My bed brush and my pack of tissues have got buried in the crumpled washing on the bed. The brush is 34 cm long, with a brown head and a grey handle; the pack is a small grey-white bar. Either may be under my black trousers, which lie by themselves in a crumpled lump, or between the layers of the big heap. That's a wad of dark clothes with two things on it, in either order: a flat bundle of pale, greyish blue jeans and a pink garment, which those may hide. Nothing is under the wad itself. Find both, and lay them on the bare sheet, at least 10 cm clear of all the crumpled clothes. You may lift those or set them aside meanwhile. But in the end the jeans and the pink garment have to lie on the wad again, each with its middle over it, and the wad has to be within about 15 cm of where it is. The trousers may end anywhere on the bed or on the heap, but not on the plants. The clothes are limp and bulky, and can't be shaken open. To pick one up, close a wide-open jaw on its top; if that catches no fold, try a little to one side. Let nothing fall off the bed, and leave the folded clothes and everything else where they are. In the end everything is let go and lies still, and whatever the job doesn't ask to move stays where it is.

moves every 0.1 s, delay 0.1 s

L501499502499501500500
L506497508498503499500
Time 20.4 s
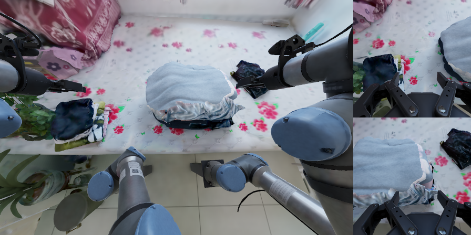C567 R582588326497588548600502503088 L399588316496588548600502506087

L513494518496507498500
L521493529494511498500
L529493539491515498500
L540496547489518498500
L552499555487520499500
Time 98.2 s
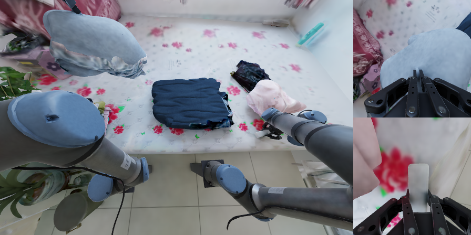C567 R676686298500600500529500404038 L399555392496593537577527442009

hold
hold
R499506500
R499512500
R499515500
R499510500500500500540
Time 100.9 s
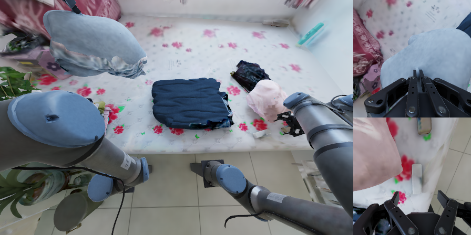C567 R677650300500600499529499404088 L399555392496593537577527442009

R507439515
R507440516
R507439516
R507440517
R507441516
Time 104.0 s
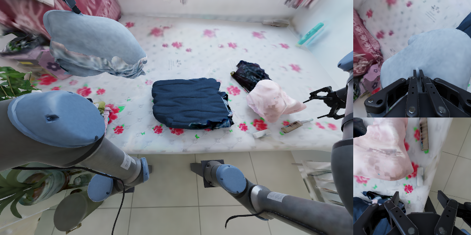C567 R682613310500600500529500404088 L399555392496593537577527442009

hold
hold
hold
hold
hold
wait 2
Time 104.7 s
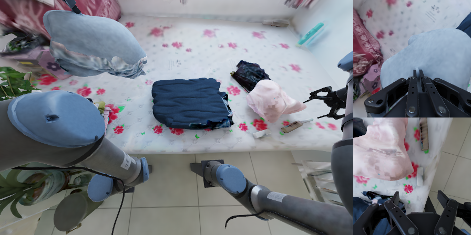C567 R682613310500600500529500404088 L399555392496593537577527442009

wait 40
L513503501499500500491
L546511501496502498491
L593524498491505496491
L633536488487508495491
L658540473484509496491
L607527477489506498491
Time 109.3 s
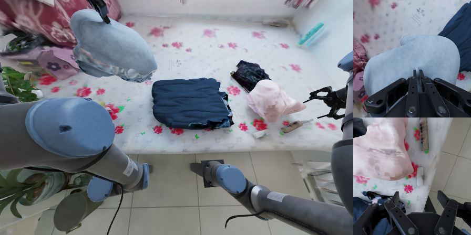C567 R682613310500600500529500404088 L434563389502596527574517434009

L606528466488506500491
L609528453488506502491
L599525457489506501491
L579522456491504503491
L565518458492504503491
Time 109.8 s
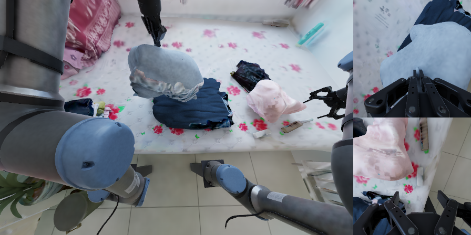C567 R682613310500600500529500404088 L482575373504600509567504426009

L568518455492504503491
L528509480496502502491
L507503495
hold
hold
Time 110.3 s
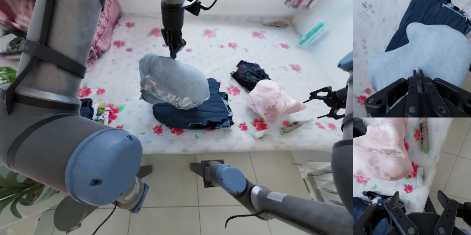C567 R682613310500600500529500404088 L500580361501600502564501423009

hold
L500507500
L501522502
L501541502
L500553500499500500491
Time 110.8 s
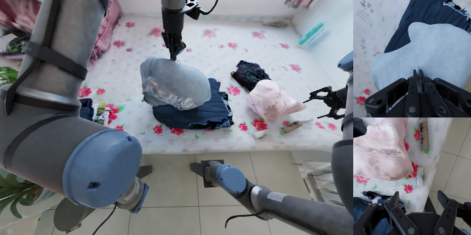C567 R682613310500600500529500404088 L500587362501600501564500423009

L499553497
L499540497
L499520498
L499505499
hold
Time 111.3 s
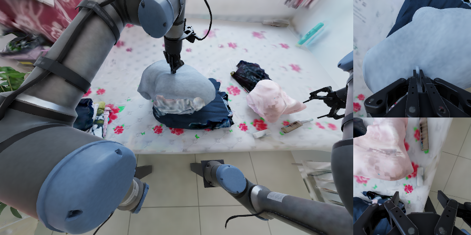C567 R682613310500600500529500404088 L500601361501600500564500423010

hold
hold
hold
R502502505500499502500
R506508517501494506500
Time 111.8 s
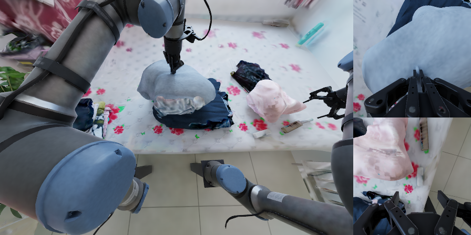C567 R682613310500600500529500404088 L500602361501600500564500423009

R513517534503488511500
R519527548505482515500
R524536557507480518500
R526543560509479519500
R526547557511480519500
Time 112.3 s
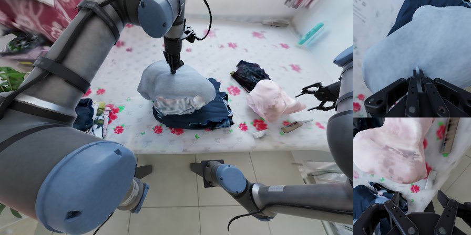C567 R688624328479598504548514414088 L500602361501600500564500423009

R524546549511483516500
R520540537510487513500
R513526523507492508500
R506512510504496504500
R502503502
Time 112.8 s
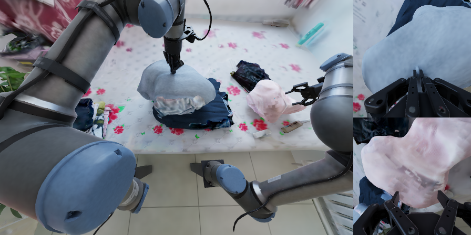C567 R697641347457590511561537430088 L500602361501600500564500423009

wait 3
R500501500
R500502501
R499502501
R498502500
R498503500
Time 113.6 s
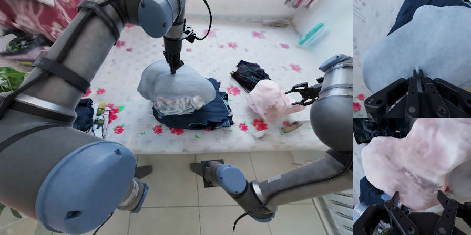C567 R697642347457590511561537430088 L500602361501600500564500423009

R498503500
R498501501
R497502501
R497501501
R498501501
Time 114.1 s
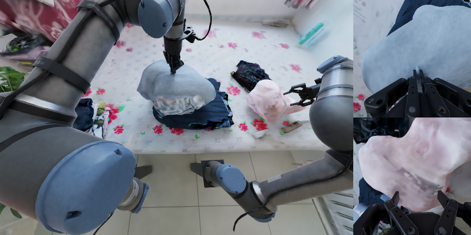C567 R697643347457590511561537430088 L500602361501600500564500423009

R498500500
R498500501
R497501500
R498501501
R498501500
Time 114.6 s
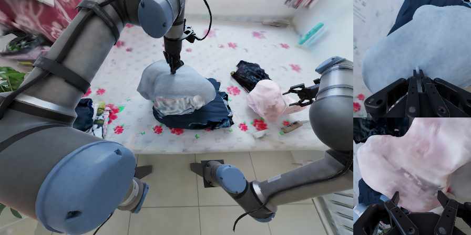C567 R696644347457590511561537430088 L500602361501600500564500423009

R498501501
R497501501
R497501501
R498500501
R498501500
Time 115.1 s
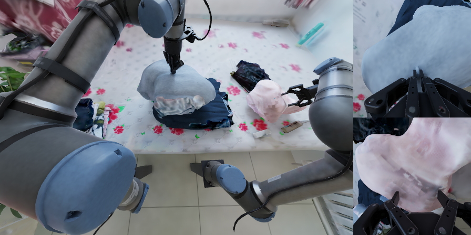C567 R696645347457590511561537430088 L500602361501600500564500423009

R498501500
R497501500
R498500501
R498500501
R498501501
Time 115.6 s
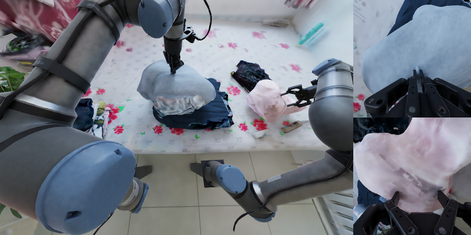C567 R695646347457590511561537430088 L500602361501600500564500423009

R497502501
R497501501
R498501500
R498501500
R498501500
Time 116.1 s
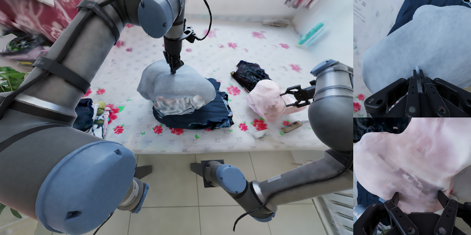C567 R695648347457590511561537430088 L500602361501600500564500423009

R498500501
R498500501
R497501501
R497501500
R497501501
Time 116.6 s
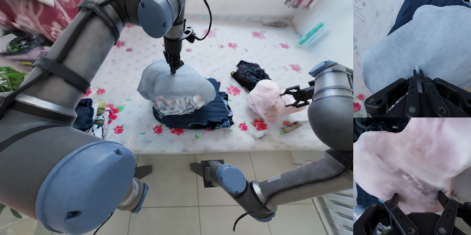C567 R694649347457590511561537430088 L500602361501600500564500423009

R498500501
R498501501
R498501500
R498502500
R498501500
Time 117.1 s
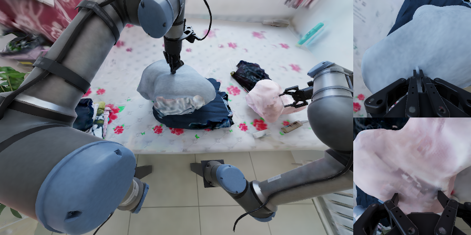C567 R694650348457590511561537430088 L500602361501600500564500423009

R498501501
R497501501
R497501501
R497501500
R500500500
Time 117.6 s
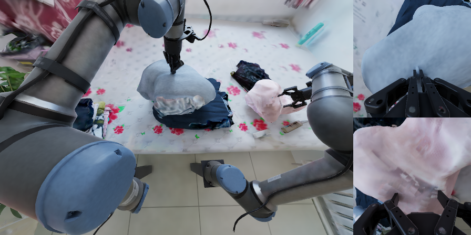C567 R693651348457590511561537430088 L500602361501600500564500423009

hold
hold
hold
R501498499
R502495499
R503495499500500500474
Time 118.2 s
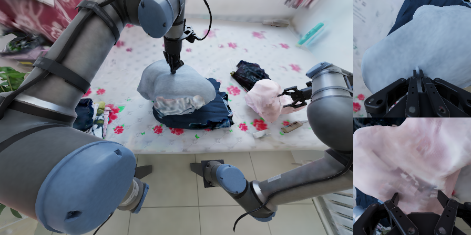C567 R693650348457590511561537430088 L500602361501600500564500423009

R502496500500500500474
R501499500500500500460
R500499500500500500460
R500500500500500500460
R500500500500500500460
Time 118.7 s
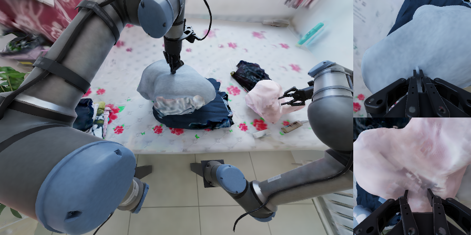C567 R694649348457590511561538430030 L500602361501600500564500423009

R500500500500500500471
R500500500500500500480
R500500500500500500491
R500500500500500500491
R500500500500500500491
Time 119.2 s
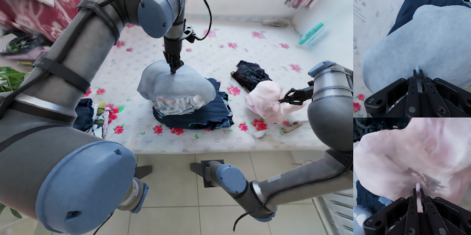C567 R694649348457590511561538430010 L500602361501600500564500423009

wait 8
R500491500499500498491
R500482500499500496491
R501461500498500492491
R501447500498500490491
R500436501497500487491
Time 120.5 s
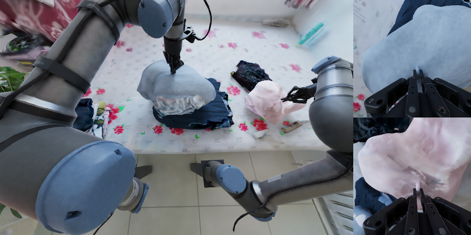C567 R694639347464593509563531429009 L500602361501600500564500423009

R500436501497500487492
R495435502497500486492
R492436501497500487492
R482438502497500486492
R477440503497500486492
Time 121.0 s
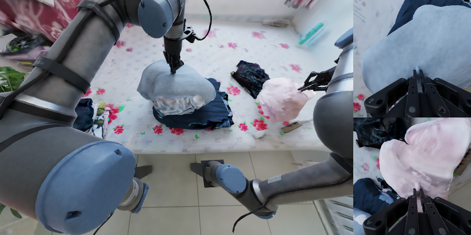C567 R692612348484599503568513428009 L500602361501600500564500423009

R467445505497500486492
R462448505497500487492
R473468504499500492492
R488485501500500496492
hold
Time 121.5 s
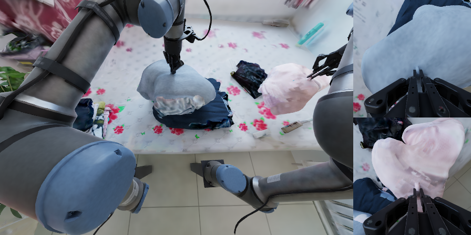C567 R680594350500600500569500428009 L500602361501600500564500423009

R500498500
R499498500
R499498500
hold
hold
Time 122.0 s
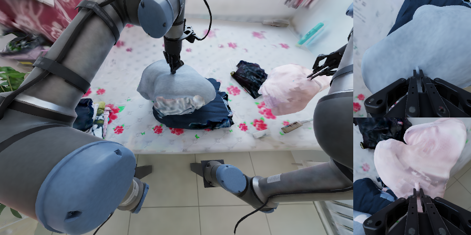C567 R680594349500600500569500428009 L500602361501600500564500423009

R492499504
R469500516
R436500530
R403501540
R379502540
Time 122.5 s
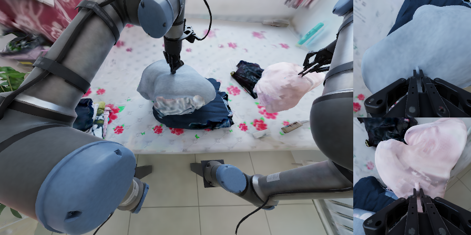C567 R666594356500600500569500428009 L500602361501600500564500423009

R363505533500499500492
R357506521
R360507508
R372508496
R391509487500499500492
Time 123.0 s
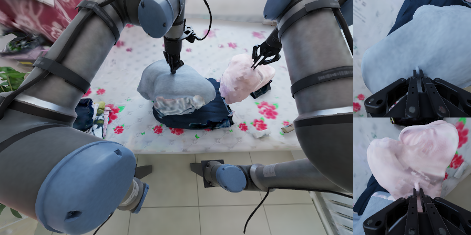C567 R599597367500600500570500428009 L500602361501600500564500423009

R417508484
R449505488
R477502494
R495501499
hold
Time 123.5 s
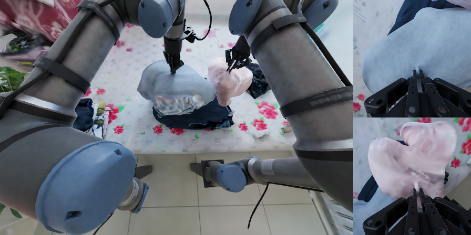C567 R577598362500600500570500429009 L500602361501600500564500423009

hold
hold
R500517501
R500547501
R500560499
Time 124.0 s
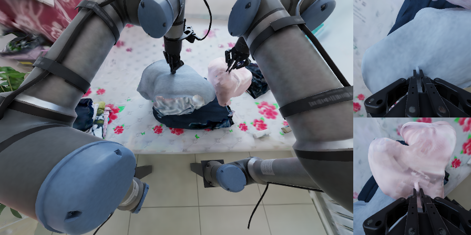C567 R576602363500600500570500429009 L500602361501600500564500423009

R500538498
R500511499
hold
hold
hold
